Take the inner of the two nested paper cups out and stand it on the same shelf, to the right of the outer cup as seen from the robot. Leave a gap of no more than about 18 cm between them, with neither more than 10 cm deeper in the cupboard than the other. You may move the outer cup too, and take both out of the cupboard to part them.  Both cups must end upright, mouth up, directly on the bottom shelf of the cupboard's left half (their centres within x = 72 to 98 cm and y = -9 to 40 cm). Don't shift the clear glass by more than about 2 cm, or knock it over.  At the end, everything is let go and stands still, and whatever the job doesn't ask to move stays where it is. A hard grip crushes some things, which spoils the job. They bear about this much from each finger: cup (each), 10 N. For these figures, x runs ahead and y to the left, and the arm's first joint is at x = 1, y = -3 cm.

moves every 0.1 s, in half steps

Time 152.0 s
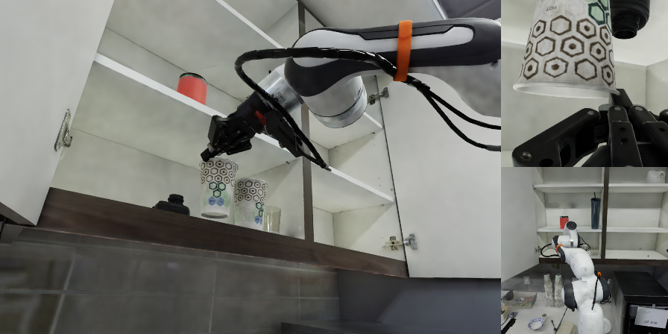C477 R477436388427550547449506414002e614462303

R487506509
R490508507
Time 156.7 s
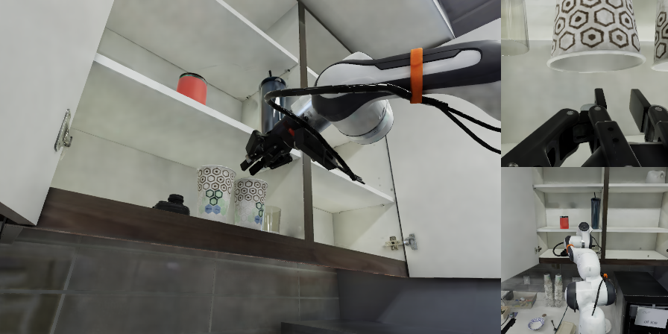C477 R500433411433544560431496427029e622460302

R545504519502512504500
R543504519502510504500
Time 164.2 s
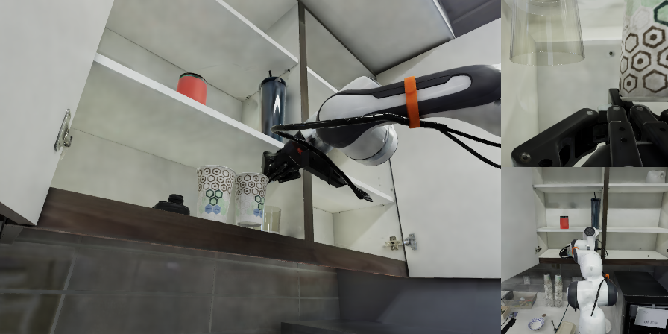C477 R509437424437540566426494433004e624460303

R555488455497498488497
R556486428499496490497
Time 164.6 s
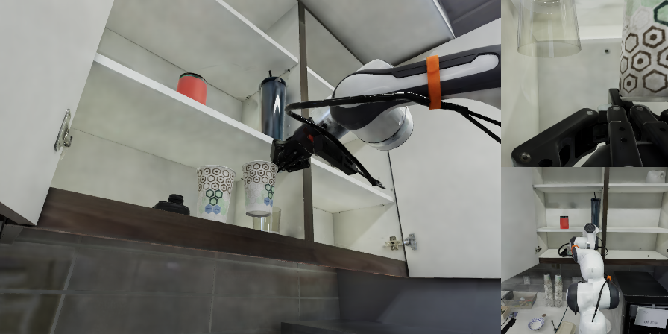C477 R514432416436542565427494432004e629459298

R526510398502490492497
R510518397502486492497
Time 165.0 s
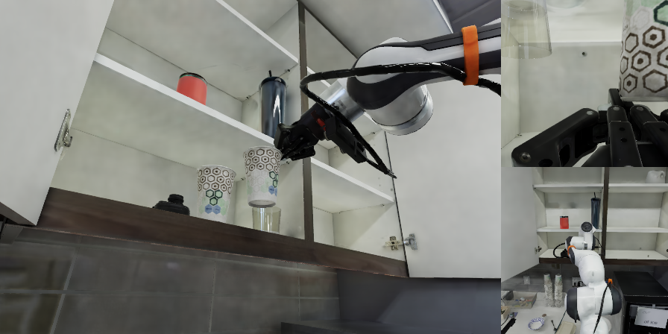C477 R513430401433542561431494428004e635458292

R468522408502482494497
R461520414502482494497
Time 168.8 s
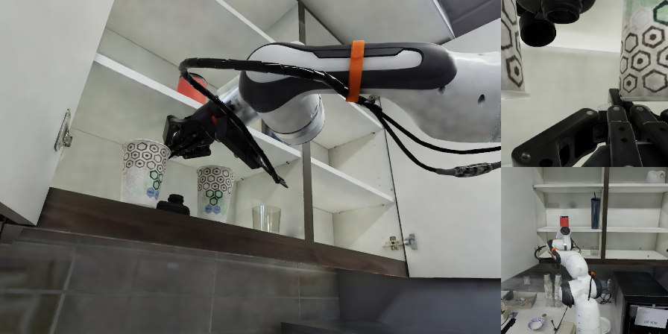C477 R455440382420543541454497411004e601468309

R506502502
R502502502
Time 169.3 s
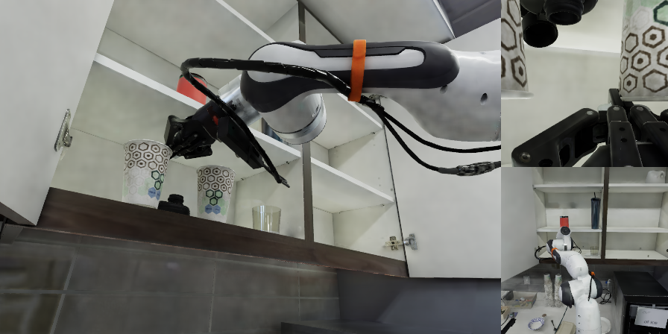C477 R455440382420543541454498411004e601468309

R500502500498500500525
R500502500498500500525
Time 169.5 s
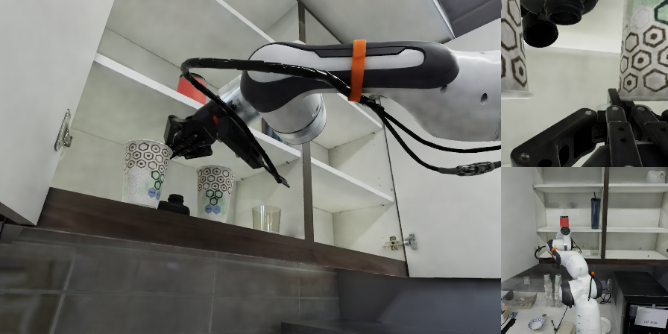C477 R455440382420544541454498411010e601468309

R500502500498500500523
R500500500498500500513
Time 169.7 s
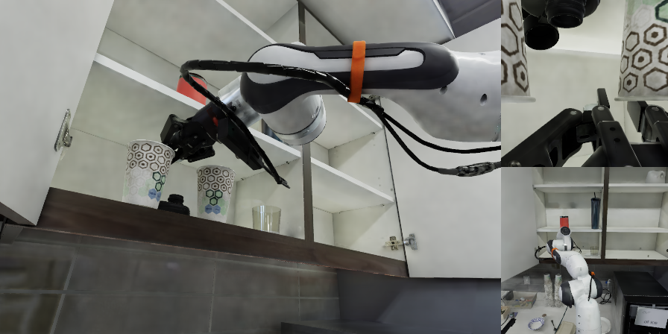C477 R455441383420544541453498412027e602468309

hold
hold
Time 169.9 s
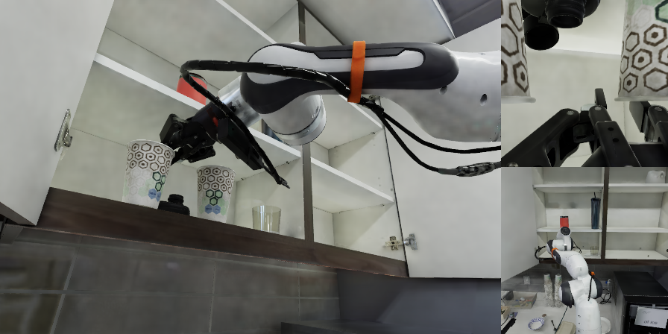C477 R455441383420544541453498412029e602468309

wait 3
R500496498
hold
hold
R500486498
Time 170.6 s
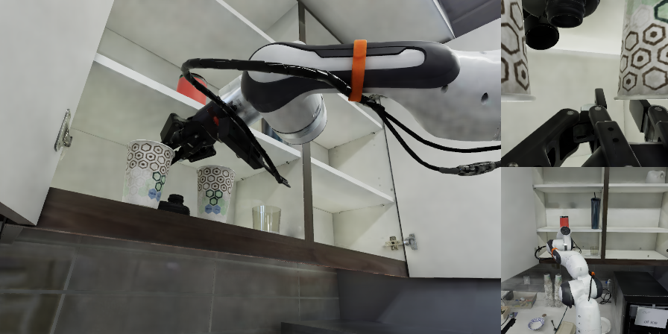C477 R456441382420544541453498412029e602467309

R502476498
R521460487
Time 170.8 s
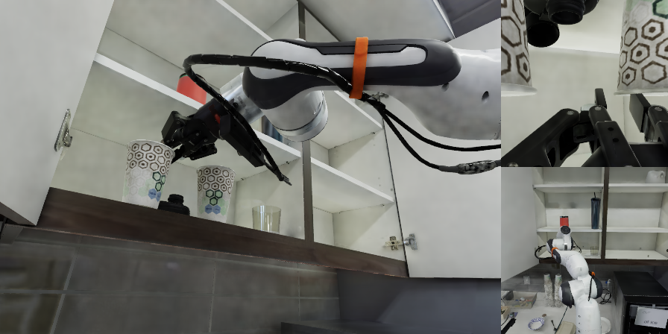C477 R456439382420544541453498412029e602467309

R541450477
R562456466
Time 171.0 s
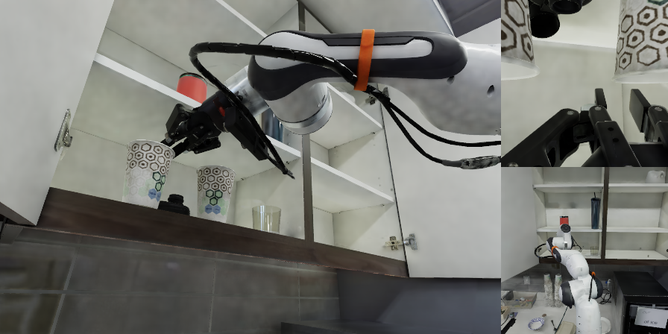C477 R459435381420544541453497412029e603467308

R576468459
R580486461
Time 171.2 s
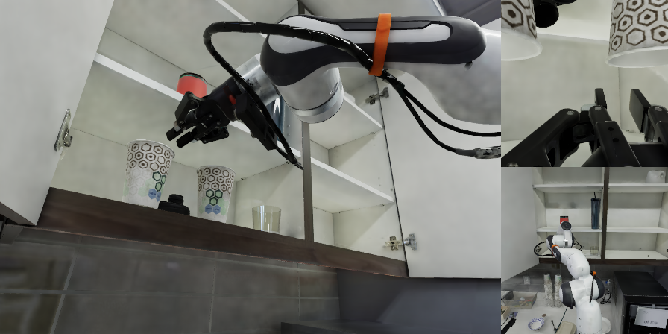C477 R463430378419543541454497411029e607465305

R576504465
R568516472
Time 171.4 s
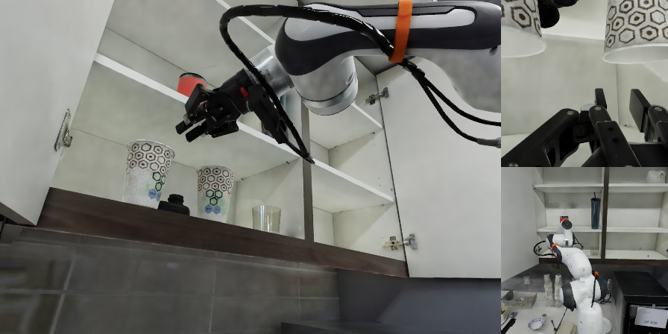C477 R468429375419543540454496412029e612462302

R559522476
R549522481
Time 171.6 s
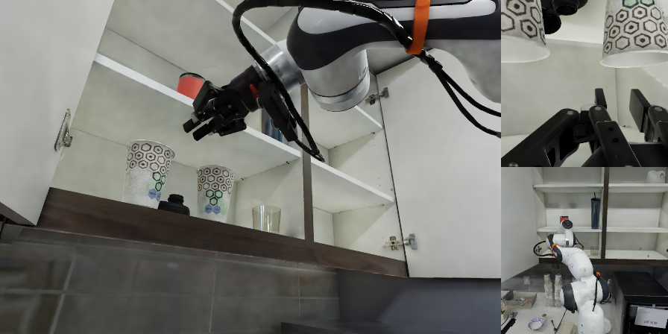C477 R472429373420544540453496412029e616461300

R539518486
R531514490
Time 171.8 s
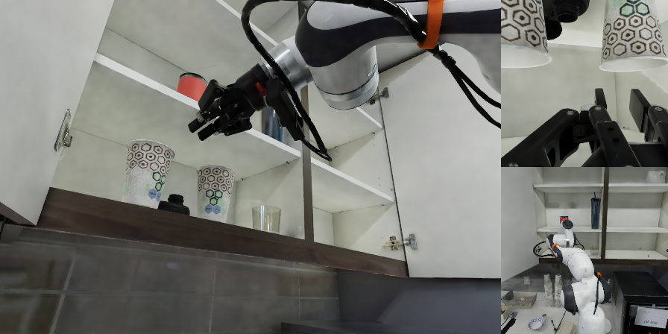C477 R475430371420545540453496412029e619460298

R528512492
R524510495
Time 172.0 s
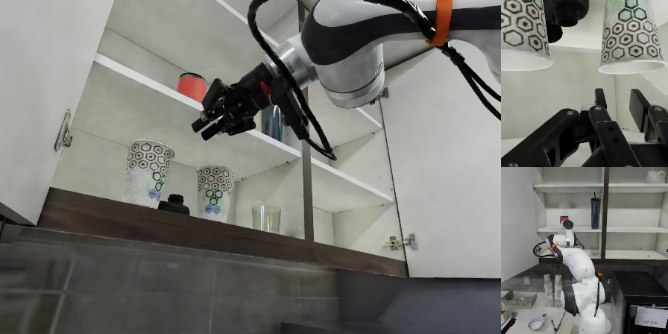C477 R477430371420545540453496412029e621460297

R522508495
R522508497
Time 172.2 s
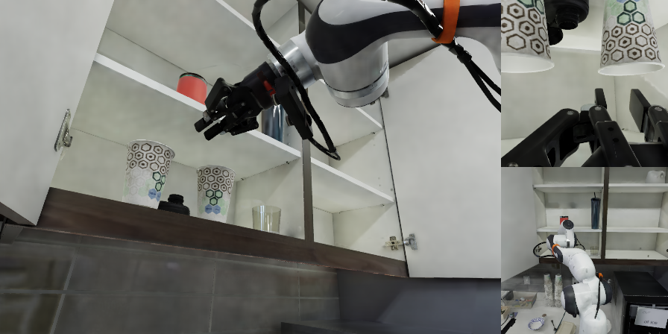C477 R478431370421546540453496412029e623459296

R516506499506500502500
R510506501506500502500
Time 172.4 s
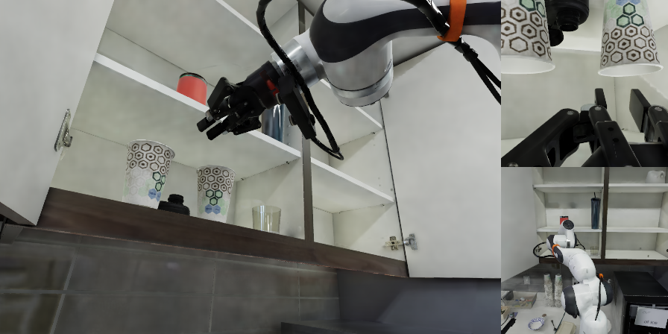C477 R479431369421546540453496412029e624459296

R504506504506500502500
R502506506506500504500
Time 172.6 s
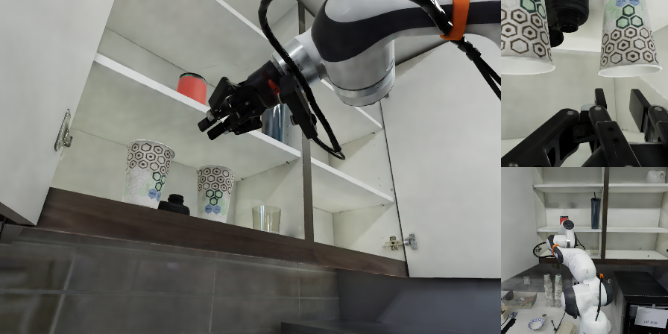C477 R480431369421546540453496412029e624459295

R500504506506500504500
R500504506506500502500
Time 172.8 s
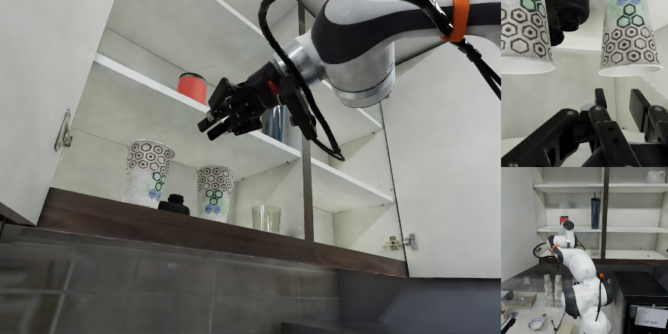C477 R480431369420545541453496412029e625459295

R502504504
hold
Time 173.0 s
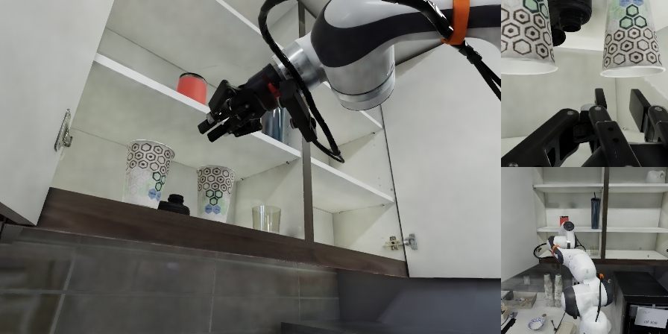C477 R480431370420544541453497412029e625459295

hold
hold
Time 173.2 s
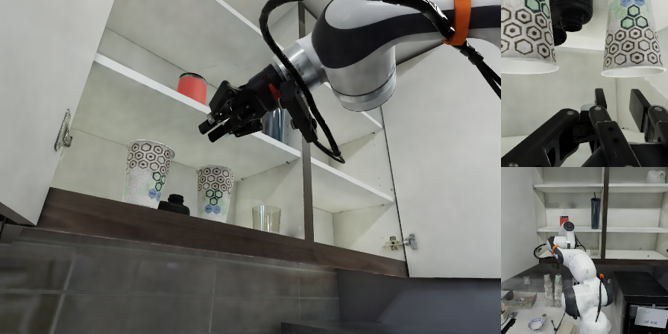C477 R480431370420544541453497412029e625459295

hold
hold
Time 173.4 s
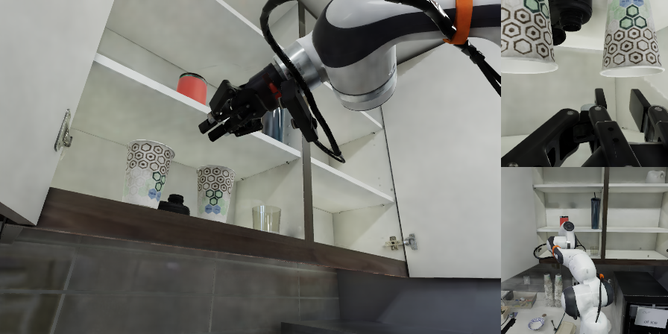C477 R480431370420544541453497412029e625459295

hold
hold
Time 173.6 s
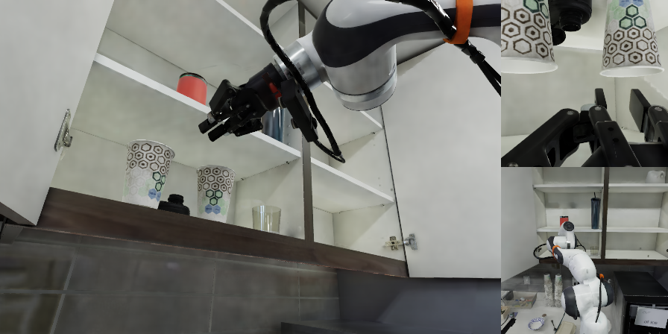C477 R480431369420544541453497412029e625459295

hold
hold
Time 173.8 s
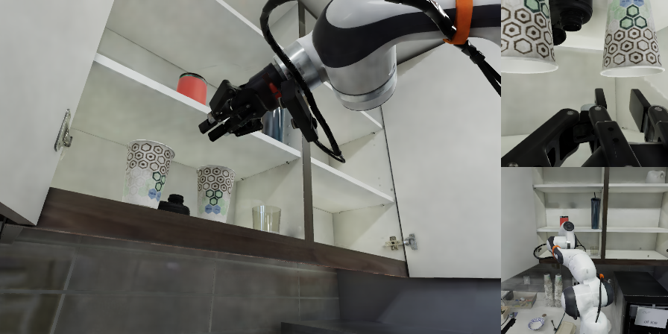C477 R480431370420544541453498412029e625459295

hold
hold
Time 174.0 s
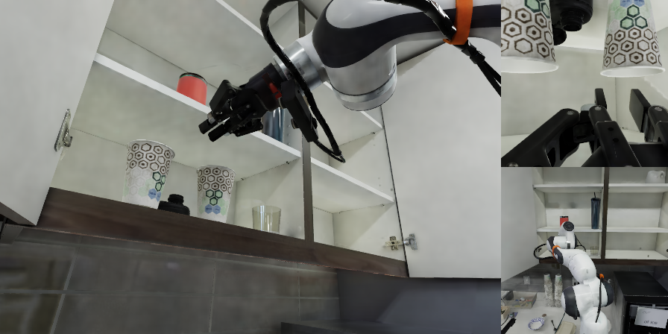C477 R480431370420544541453498412029e625459295

hold
hold
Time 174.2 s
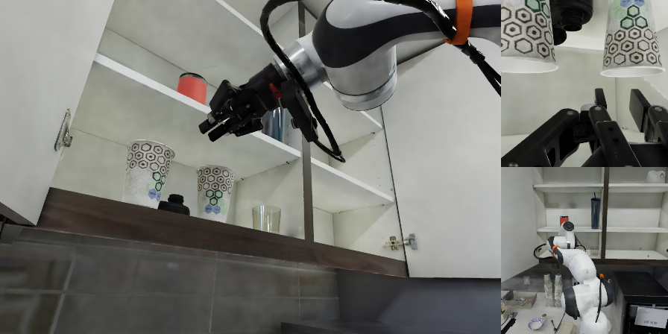C477 R480431370420544541453498412029e625459295

hold
hold
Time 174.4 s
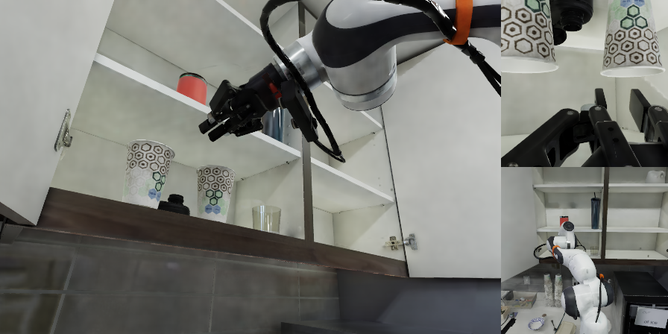C477 R480431370420544541453498412029e625459295

hold
hold
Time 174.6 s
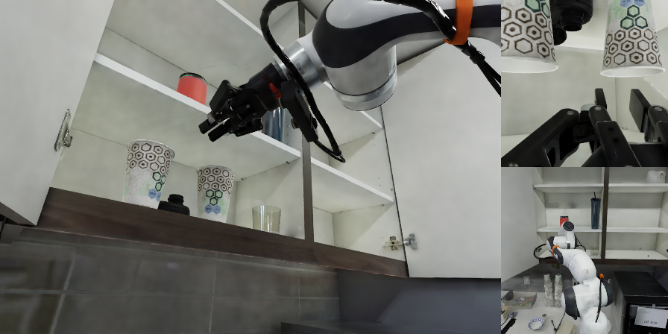C477 R480431370420544541453498412029e625459295

done
